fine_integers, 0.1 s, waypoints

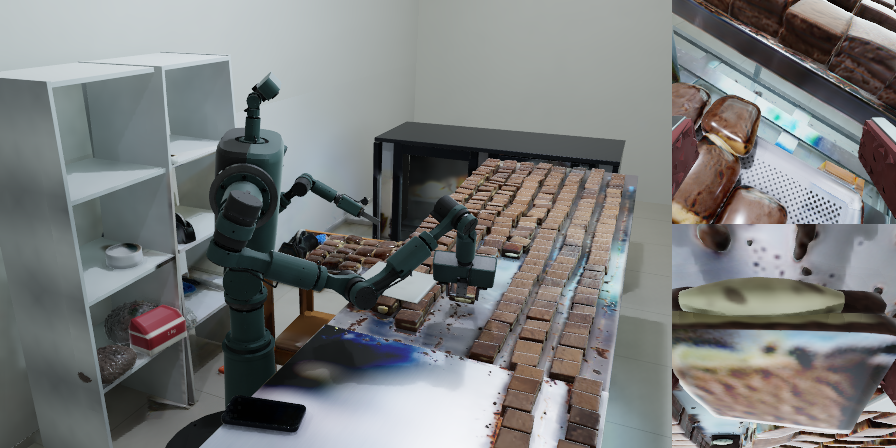R 643 -184 54, 13 48 -87, -95 31 3, 67. L 471 383 58, 86 -17 -48, -3 -96 28, 60. Base. Camera 237 -1673 800, 4 94 -34, 100 -5 0
64305,-18381,5384,-15795,21946,4481,6698,47074,38309,5778,24900,1625,14267,6048,0,0,0

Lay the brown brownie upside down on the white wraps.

62687,-10295,11384,-14618,19737,7633,6359,47741,31270,7778,23507,-3807,12295,5933,4,-4,1
